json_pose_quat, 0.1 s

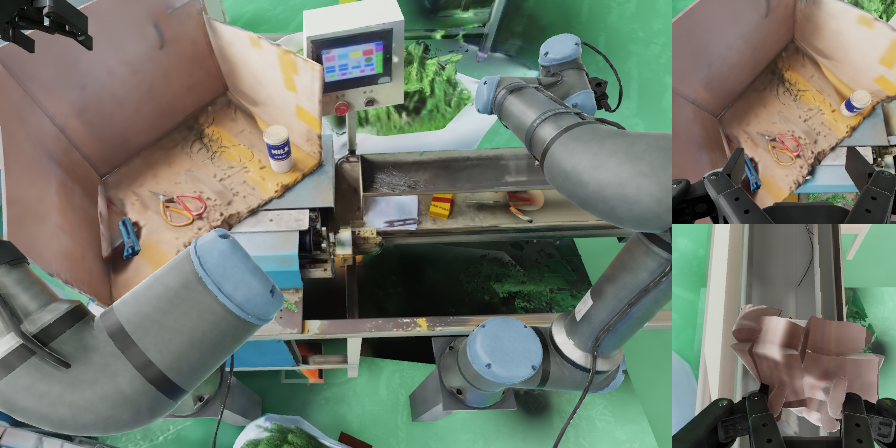R 539 -624 98, 0 -42 -91, -100 0 0, 48. L 390 396 511, 48 -3 -87, -1 -100 2, 87. Camera -175 -26 860, 53 0 -85, -2 -100 -2
{"right": {"position": [0.539, -0.624, 0.098], "rotation": [0.152, 0.692, -0.689, 0.152], "gripper": 0.048}, "left": {"position": [0.390, 0.396, 0.511], "rotation": [0.013, 0.968, -0.003, 0.250], "gripper": 0.087}}

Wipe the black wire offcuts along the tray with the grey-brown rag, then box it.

{"right": {"position": [0.539, -0.625, 0.097], "rotation": [0.150, 0.693, -0.689, 0.150], "gripper": 0.011}, "left": {"gripper": 0.088}}
